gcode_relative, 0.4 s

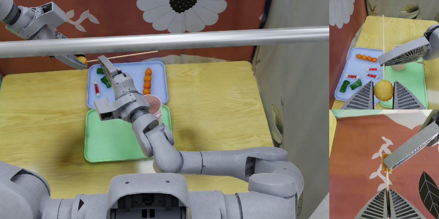R 578 148 287, 89 46 1, 0 0 100, 2. L 569 211 297, 9 -57 -82, -99 -16 0, 38. Camera -236 -16 1149, 58 -2 -81, -4 -100 0

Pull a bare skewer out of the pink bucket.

T1 G91 G1 X-2.5 Y12.2 Z-0.5 A0.0 B0.0 C0.0 S0.0
T2 G91 G1 X0.0 Y0.0 Z0.0 A0.0 B0.0 C0.0 S26.3
